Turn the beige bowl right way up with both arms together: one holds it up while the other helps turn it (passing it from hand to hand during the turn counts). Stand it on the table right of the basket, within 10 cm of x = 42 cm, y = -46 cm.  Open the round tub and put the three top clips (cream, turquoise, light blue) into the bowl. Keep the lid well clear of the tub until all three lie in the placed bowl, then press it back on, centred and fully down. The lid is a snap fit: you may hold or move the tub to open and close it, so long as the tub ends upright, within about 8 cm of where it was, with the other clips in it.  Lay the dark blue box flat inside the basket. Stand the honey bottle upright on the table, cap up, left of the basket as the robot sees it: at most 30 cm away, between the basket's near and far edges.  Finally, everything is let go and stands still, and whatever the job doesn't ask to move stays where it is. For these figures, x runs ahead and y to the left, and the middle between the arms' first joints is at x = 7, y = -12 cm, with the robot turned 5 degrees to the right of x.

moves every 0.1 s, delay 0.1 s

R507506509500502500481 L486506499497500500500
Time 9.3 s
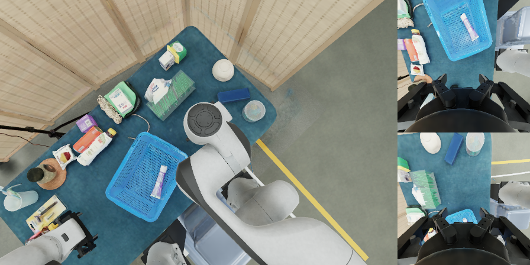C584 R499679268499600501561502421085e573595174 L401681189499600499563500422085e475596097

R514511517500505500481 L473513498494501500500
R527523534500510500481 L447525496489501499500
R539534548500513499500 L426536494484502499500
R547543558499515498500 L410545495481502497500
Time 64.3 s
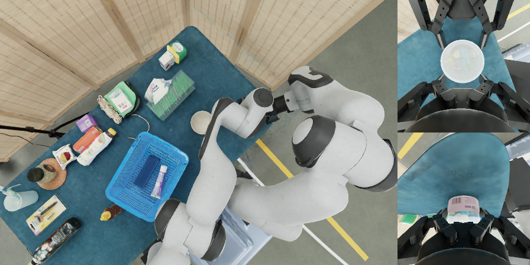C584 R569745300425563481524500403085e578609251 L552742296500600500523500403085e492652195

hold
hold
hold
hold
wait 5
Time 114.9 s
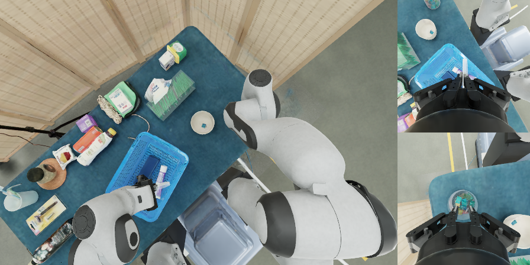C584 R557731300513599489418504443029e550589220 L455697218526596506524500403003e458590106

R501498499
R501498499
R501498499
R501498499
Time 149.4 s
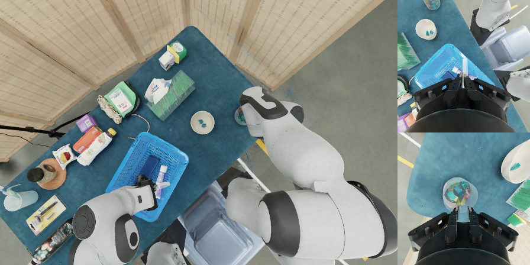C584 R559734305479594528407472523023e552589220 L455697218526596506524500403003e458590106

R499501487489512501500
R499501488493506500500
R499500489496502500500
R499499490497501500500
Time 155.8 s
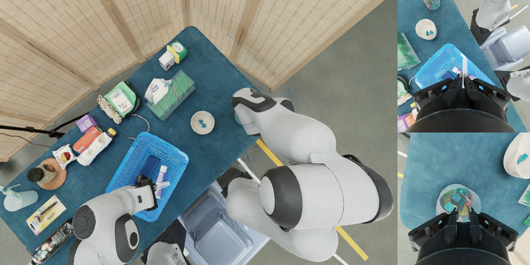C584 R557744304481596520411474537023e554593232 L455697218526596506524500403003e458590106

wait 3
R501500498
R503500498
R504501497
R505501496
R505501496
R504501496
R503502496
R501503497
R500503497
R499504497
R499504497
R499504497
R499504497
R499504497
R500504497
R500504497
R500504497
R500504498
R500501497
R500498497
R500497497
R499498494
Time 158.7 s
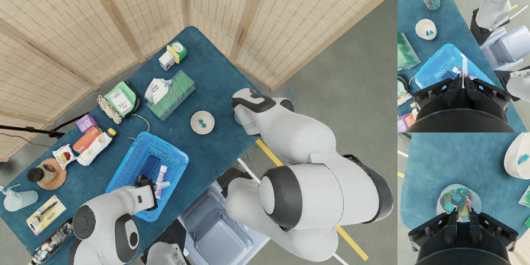C584 R557744304481596519410475536023e554593232 L455697218526596506524500403003e458590106

R503501488498501497500
R507501489498502495500
R508500492498502494500
R506498497500502496500
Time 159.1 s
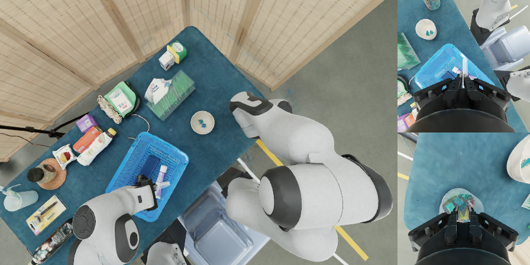C584 R557746301484597517410479537023e554593232 L455697218526596506524500403003e458590106

R503497498
R500496500501501500500
R498495502502501501500
R497494503
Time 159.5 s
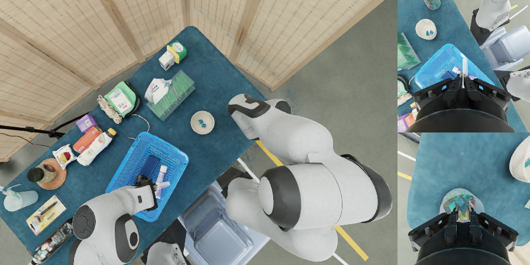C584 R558746300485597517410480538023e554593232 L455697218526596506524500403003e458590106

R497494506502500503500
R496493508503500505500
R497493510503500505500
R498493512503500504500
R499493510502500504500
R498494509502500504500
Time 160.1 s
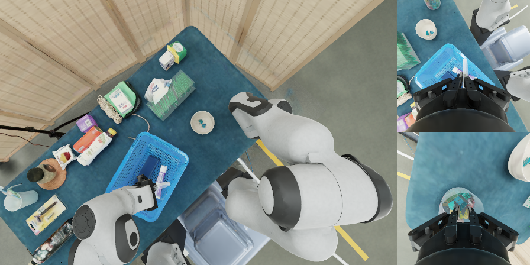C584 R558745302484597518410478537023e554593232 L455697218526596506524500403003e458590106

R498495507502500503500
R499495506502500503500
R499495506502500503500
R499495506502500503500
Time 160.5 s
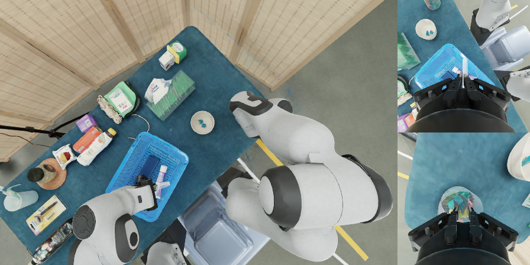C584 R557745302483597518410477537023e554593232 L455697218526596506524500403003e458590106

R499496505
R498496504
R498497502
R497498500
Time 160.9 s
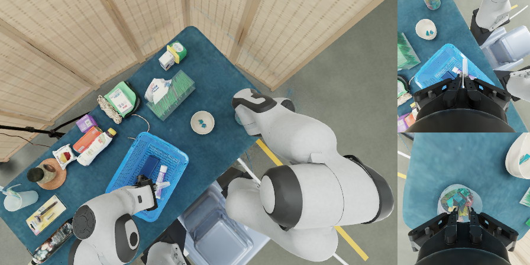C584 R558744304481596519411475537023e554593232 L455697218526596506524500403003e458590106

R498499499
R499499498
hold
hold
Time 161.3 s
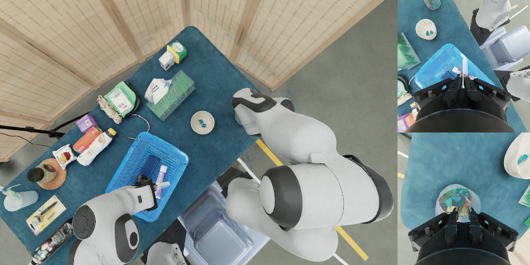C584 R557744304480596519411474537023e554593232 L455697218526596506524500403003e458590106

R501499498
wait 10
R502498500
R504499500
R504500500
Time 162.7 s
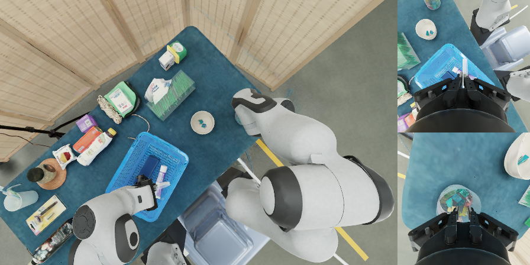C584 R557744303481596519411474537023e554593232 L455697218526596506524500403003e458590106

R503502500
R502503501
R501504501
R501504501
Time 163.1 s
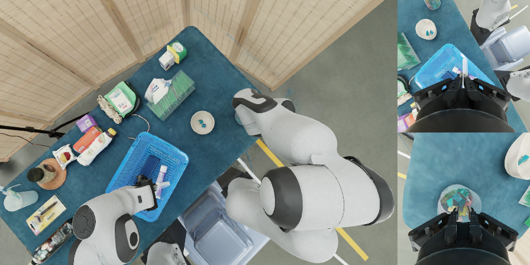C584 R558744303481596520411474537023e554593231 L455697218526596506524500403003e458590106

R501504501
R501504501
R501504501
R501504501
R501504501
R501504501
R501504501
R501504501
R501504502
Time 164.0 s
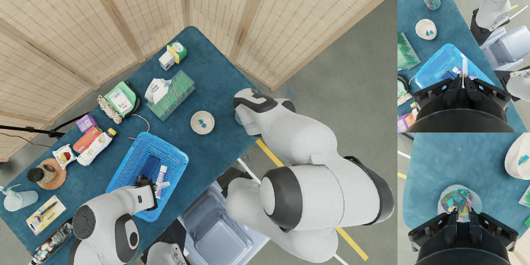C584 R558744303480596520411474537023e554593232 L455697218526596506524500403003e458590106

R501503503
R501501503
R501500503
R501500503
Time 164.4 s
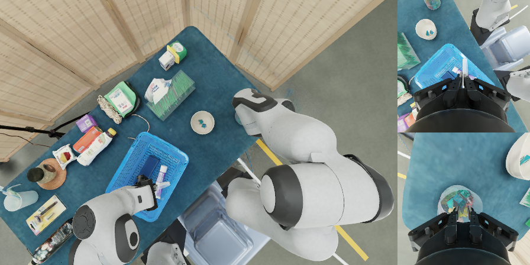C584 R558745303480596519411475537023e555593232 L455697218526596506524500403003e458590106

R501500502
hold
hold
hold
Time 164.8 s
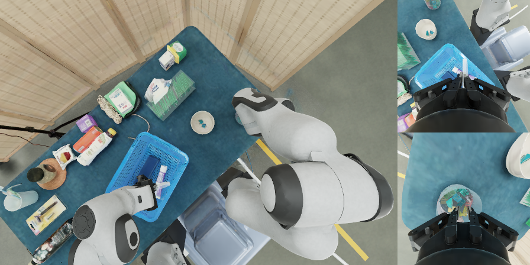C584 R558745304481596519411475537023e555593233 L455697218526596506524500403003e458590106

hold
R500501500
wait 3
R500501500500500500477
R500501500500500500477
R500501500500500500478
R500501500500500500491
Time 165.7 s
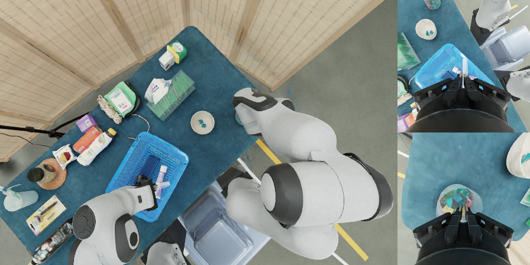C584 R558745303481596519411475537001e555593233 L455697218526596506524500403003e458590106

hold
hold
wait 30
R500492497
R501485494
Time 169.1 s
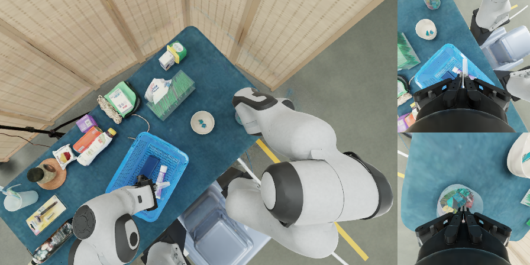C584 R558745304481596520411475537001e555593232 L455697218526596506524500403003e458590106

R502477492499500500529
R503471489499500500529
R505468489498501501529
R506468489498501501516
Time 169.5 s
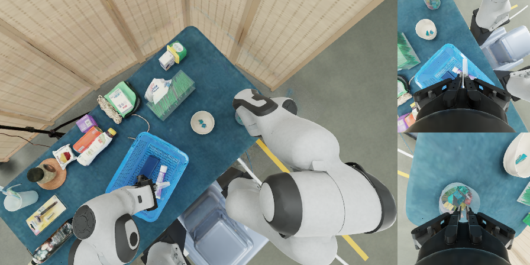C584 R559739304481596521410475536027e553591226 L455697218526596506524500403003e458590106

R505478489
R504488490
R503497490497500500500
R503502491496500500500
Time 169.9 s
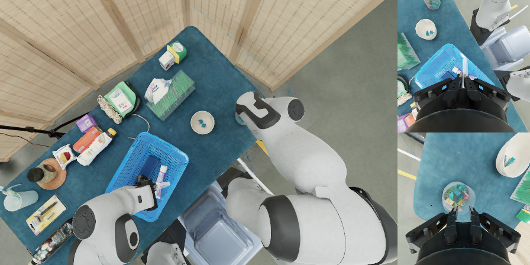C584 R560733303481596523411474536030e551589218 L455697218526596506524500403003e458590106

R502503493496500500500
R502503494496500501500
R502502496497500501500
R502501497
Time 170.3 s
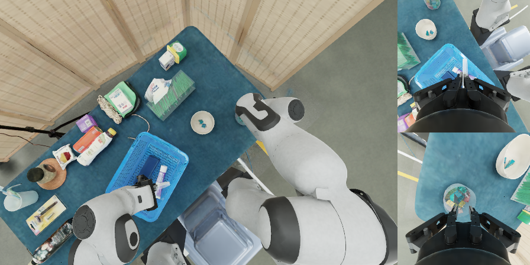C584 R560733302481596520411474537030e551589217 L455697218526596506524500403003e458590106

hold
hold
hold
hold
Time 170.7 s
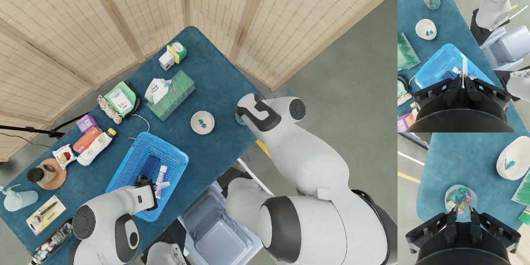C584 R560733301480596519411474537030e552589217 L455697218526596506524500403003e458590106

R499497502501494498500
R498494504502489497500
R497490507503478495520
R496488509504468493520
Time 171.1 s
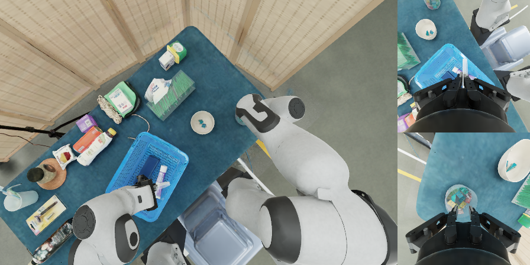C584 R560733301481597518408476531030e552589217 L455697218526596506524500403003e458590106

R496489512501460490520
R496491513497456488507
R497495514495454486500
R496498516494454485500
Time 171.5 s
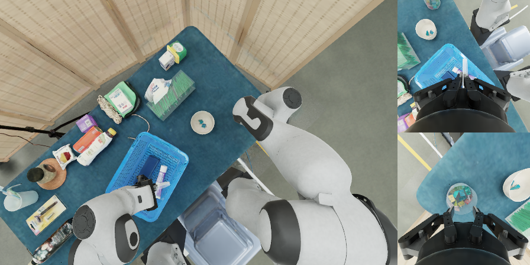C584 R559730303487599510401488493050e551588216 L455697218526596506524500403003e458590106

R495502517495452488500
R492506517495451491500
R491509518497450495500
R490512519498449499500
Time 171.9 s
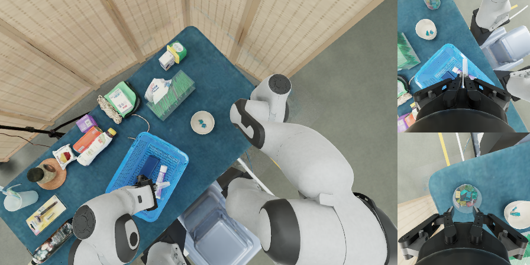C584 R560728304501600501415501448050e551589217 L455697218526596506524500403003e458590106

R489513518498448501500
R488513518498447502500
R487512518498447502500
R487511519499447502500
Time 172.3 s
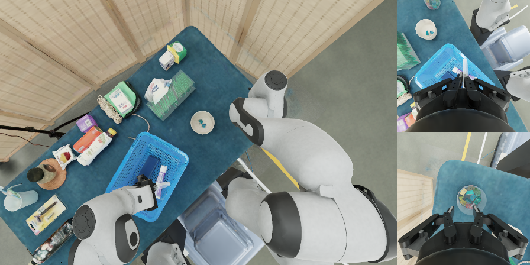C584 R559730307502600500458501409050e552589220 L455697218526596506524500403003e458590106

R487511518499447502500
R488512518499447502500
R488512518499450502500
R488512517499454502500
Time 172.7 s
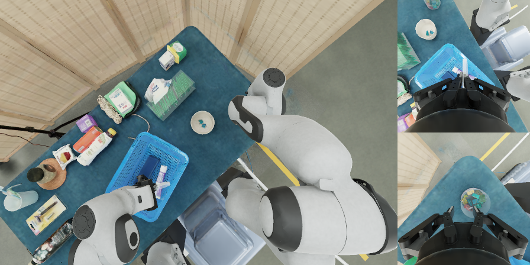C584 R558730309502600500509500400050e553590223 L455697218526596506524500403003e458590106

R488511516499463502500
R488511515499472502500
R489510513500482502500
R489509512500489502500
